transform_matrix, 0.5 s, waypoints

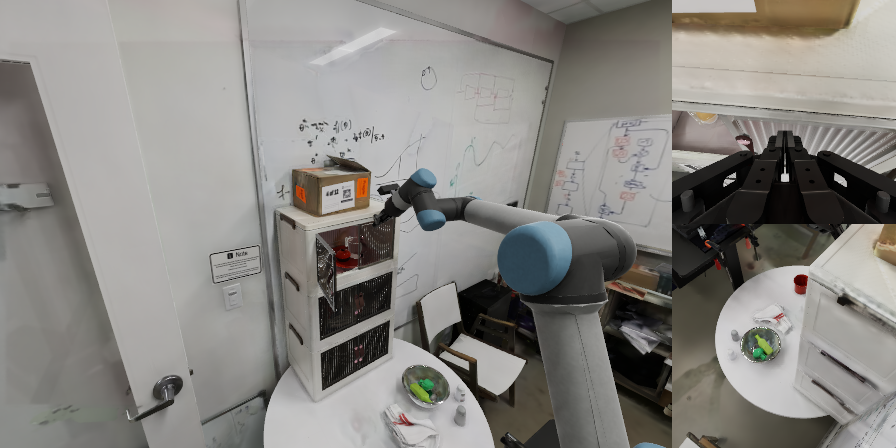R 836 -30 778, 70 10 -71, 14 -99 0, 1. Camera 33 616 1107, 83 -47 -31, -50 -87 -1
matrix: 0.699 0.144 0.700 0.836 0.102 -0.990 0.102 -0.030 0.708 0.001 -0.706 0.778; gripper: 0.001

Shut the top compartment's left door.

matrix: 0.701 0.147 0.698 0.806 0.103 -0.989 0.105 -0.002 0.706 -0.001 -0.709 0.821; gripper: 0.000
